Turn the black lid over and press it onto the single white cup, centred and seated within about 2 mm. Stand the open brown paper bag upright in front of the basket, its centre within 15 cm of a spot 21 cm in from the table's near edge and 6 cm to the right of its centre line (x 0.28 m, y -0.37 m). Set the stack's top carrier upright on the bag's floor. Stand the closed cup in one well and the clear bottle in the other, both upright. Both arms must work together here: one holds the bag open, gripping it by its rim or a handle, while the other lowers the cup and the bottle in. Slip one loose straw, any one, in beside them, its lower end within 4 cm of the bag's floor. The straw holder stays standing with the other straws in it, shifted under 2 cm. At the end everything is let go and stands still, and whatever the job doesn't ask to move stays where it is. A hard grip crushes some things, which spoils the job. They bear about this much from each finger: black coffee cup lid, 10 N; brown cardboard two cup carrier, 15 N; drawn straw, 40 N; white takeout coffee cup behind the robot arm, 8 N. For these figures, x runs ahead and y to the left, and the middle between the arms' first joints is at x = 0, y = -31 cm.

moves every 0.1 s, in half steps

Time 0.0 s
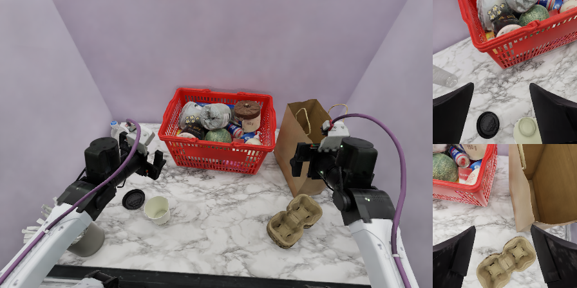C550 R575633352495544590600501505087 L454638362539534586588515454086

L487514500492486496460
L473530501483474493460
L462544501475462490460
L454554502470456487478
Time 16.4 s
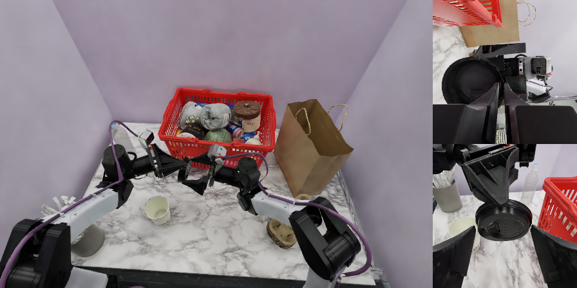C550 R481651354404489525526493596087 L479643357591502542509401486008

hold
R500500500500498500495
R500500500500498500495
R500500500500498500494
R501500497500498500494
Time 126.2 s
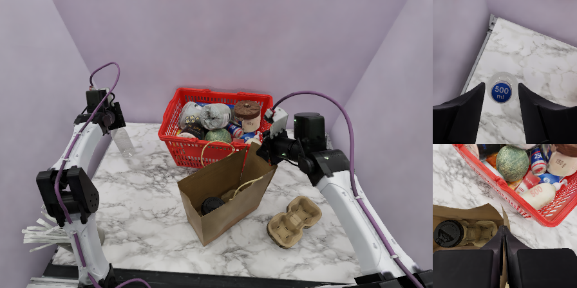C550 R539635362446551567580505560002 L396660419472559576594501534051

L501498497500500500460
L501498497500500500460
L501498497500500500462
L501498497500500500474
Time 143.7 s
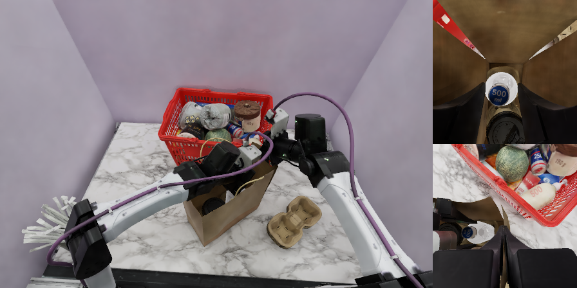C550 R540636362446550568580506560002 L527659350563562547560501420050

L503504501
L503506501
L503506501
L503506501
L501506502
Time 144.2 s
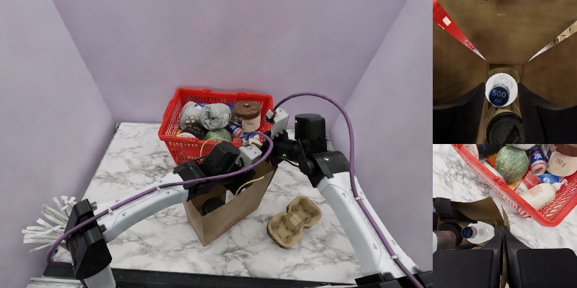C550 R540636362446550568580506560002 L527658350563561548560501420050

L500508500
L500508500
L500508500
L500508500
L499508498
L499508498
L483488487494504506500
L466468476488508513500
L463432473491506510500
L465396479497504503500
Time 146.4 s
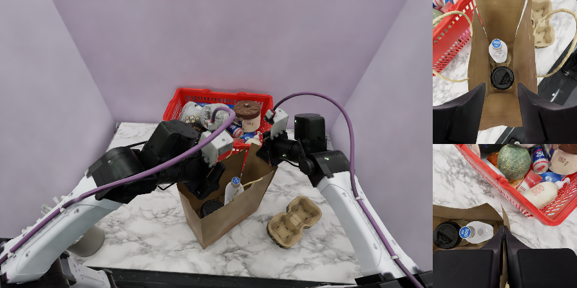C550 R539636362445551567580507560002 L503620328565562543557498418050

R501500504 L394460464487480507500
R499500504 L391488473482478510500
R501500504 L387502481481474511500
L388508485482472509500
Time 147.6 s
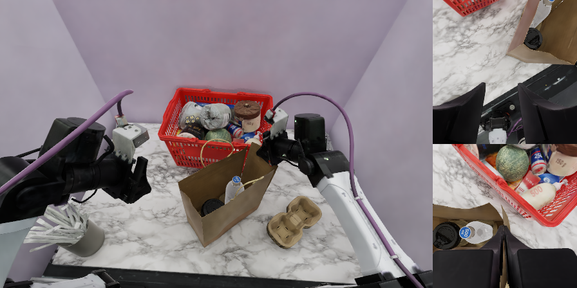C550 R539636362446550568580505560002 L458618323542572556584491447050

L408544473478478510500
L411546476478478510500
L413548476478478510500
L414546473480478509500
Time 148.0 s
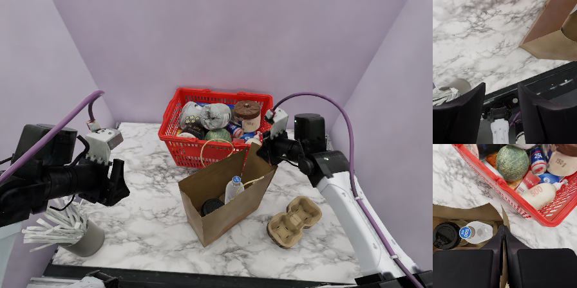C550 R539636362446550568580505560002 L445621322532575558592491461050

L419544474479480507500
L420544471481478507500
L420544471480476505500
L429542472482478504500
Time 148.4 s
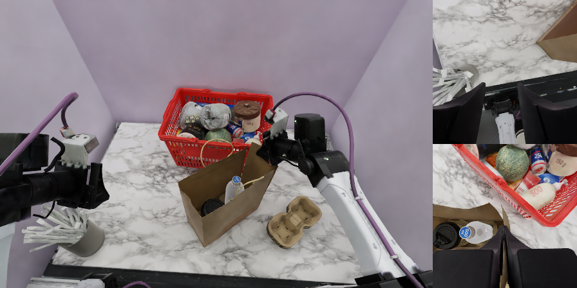C550 R539636362446550568580505560002 L428625319517578560598494481050

L428540470482476502500
L430540470484476502500
L438538469483478500500
L439538465484476497500
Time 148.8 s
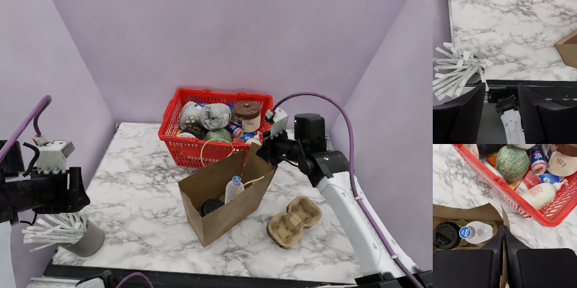C550 R539636362446550568580505560002 L415628317503580559600496500050

L438538463486472496500
L447536466485476495500
L448534461487474494500
L446532462491470493500
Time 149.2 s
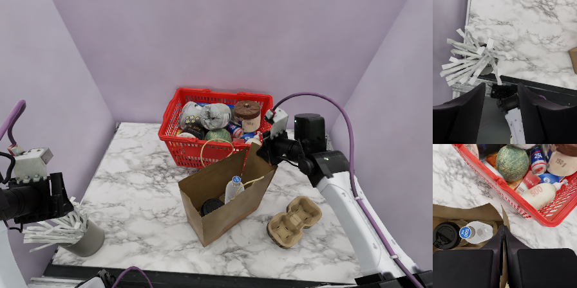C550 R539636362446550568580505560002 L404631312491582557598498519050

L458530466493476492500
L455530463495472493500
L451526464500470494500
L444528461504460494500
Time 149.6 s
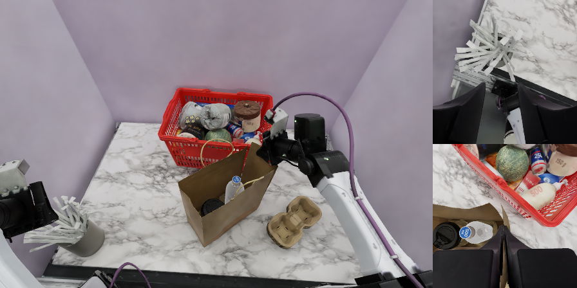C550 R539636362446550568580505560002 L395634305479583553592498540050

L438528458509456495500
L445526464513458495500
L448524468518458496500
L454522472520460497500
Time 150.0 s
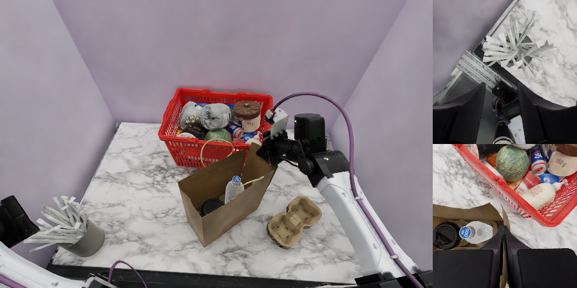C550 R539636362446550568580505560002 L385638297464580549578496563050

L458524477524460496500
L464524481530460494500
L467522484533460492500
L471522489537460491500
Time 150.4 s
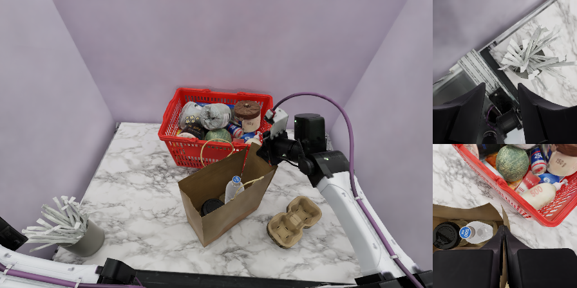C550 R539636362446550568580505560002 L379641292452574547561489579050

L473522495539462490500
L478522499543462489500
L480522503545462488500
L484522503546464486500
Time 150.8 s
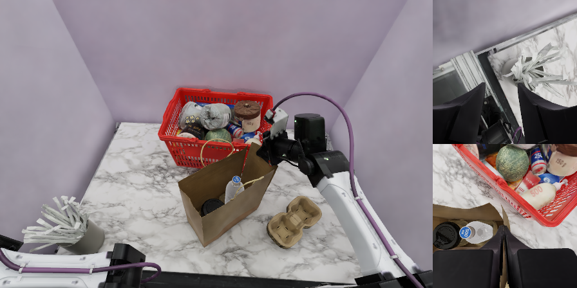C550 R539636362446550568580505560002 L376644289443567547542474587050

L486522507547466483500
L486524507548466481500
L487524507546468479500
L492518507536478483500
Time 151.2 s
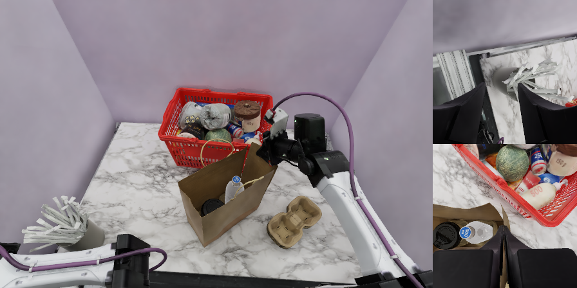C550 R539636362446550568580505560002 L374648288438562548526458587050

L497516510529486486500
L501518515521494488500
L505524515519496487500
L508526512516496486500
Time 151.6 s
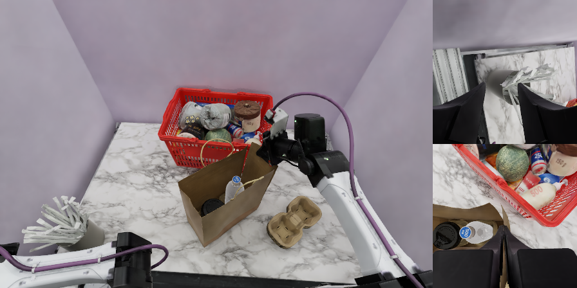C550 R539636362446550568580505560002 L373650289437560549518450585050

L508526512516498486500
L508524510514498486500
L508518510513500489500
L505514509512500492500
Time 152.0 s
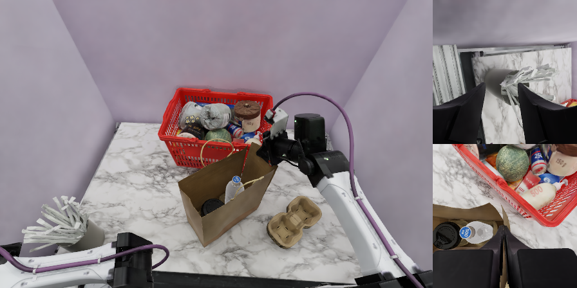C550 R539636362446550568580505560002 L373652289438561550515447583050

L505510507510502492500
L506510506508502493500
L506510506507500491500
L506510506508500493500
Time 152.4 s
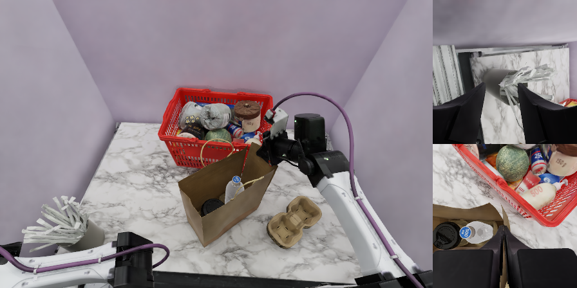C550 R539636362446550568580505560002 L374652290438560551515445582050

L506510504506500494500
L503506503
hold
hold
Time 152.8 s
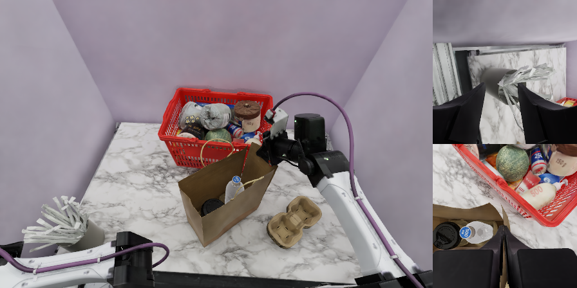C550 R539636362446550568580505560002 L374652290439559552514443581050

hold
hold
R500508494496500499539 L497512503498498501477
R502516487491500499539 L493526505498494501477
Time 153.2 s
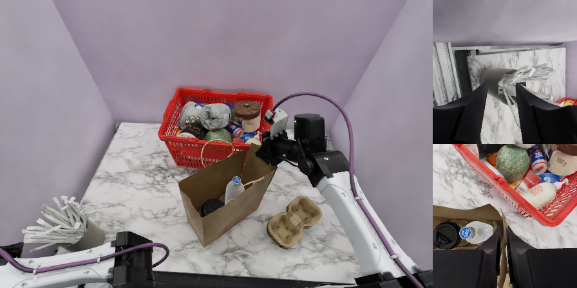C550 R539636362446551567580506560023 L374653290440560553513442580036

R500498481491496499531 L493536509498492501483
R496478478490492497500 L493536511495492504500
R505454479492488496500 L493530511494492506500
R514432486499482496500 L491530512494492508500
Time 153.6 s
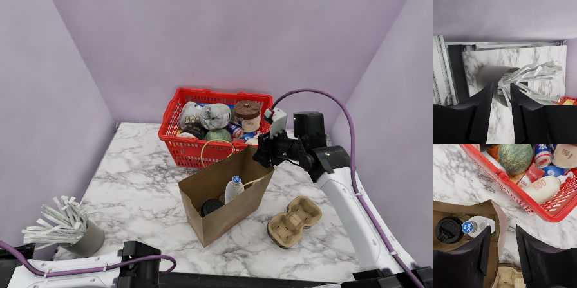C550 R540636361446555564579508560040 L376659294441560554512441580027

R539424490504480499500 L496532514494496506500
R562430491504478499500 L502534516494498506500
R550454486502480499500 L496520508494498506500
R546458492502482499500 L489510500494496506500
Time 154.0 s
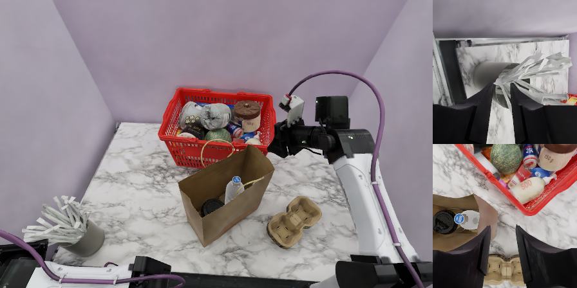C550 R550628363446556562578506563040 L379665298443560556515441579027

R540458492502482499500 L480500490494492506500
R540448500506484500500 L480498490494492506500
R541448502511486500500 L482500492494494506500
R529456498509488501500 L484500491494494506500
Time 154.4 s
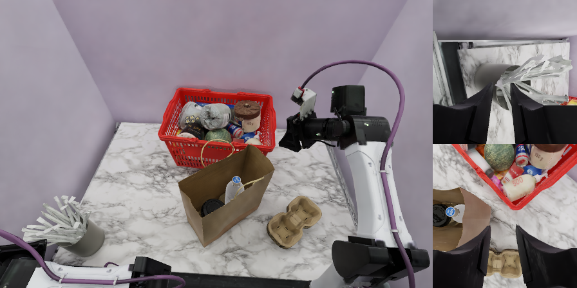C550 R559624365445558560576505565040 L378665297441560554514442580027

R518458496510488503500 L487500494495496504500
R511460496510488503500 L492500494
R509462497510490503500 L495502498
R505464496510490503500
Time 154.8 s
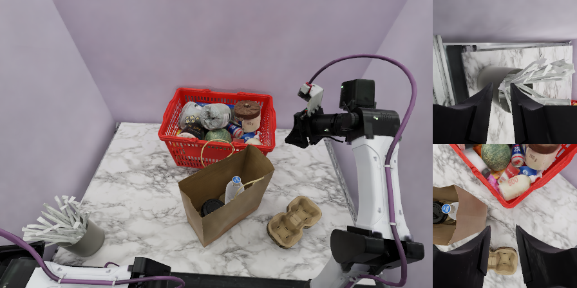C550 R563621367444558560575503566040 L377665297439560552513443581027

R503466497510490503500
R503466497510492503500
R506466498511492502500
R503466497510492503500
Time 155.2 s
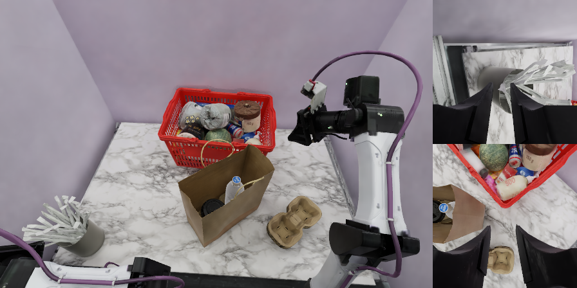C550 R565620368444558560574502567040 L377665296439560552513444581027

R498470494510492505500
R493472492510492505500
R490476489508492506500
R490476489508494504500
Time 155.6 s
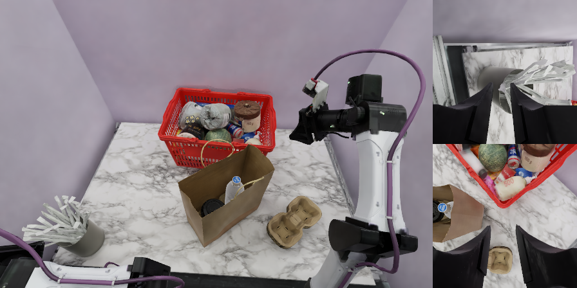C550 R566619368444557560574502568040 L377665296439560552513443581027

R490476491508494504500
R492478490508494504500
R495478491507496502500
R497480492507498502500
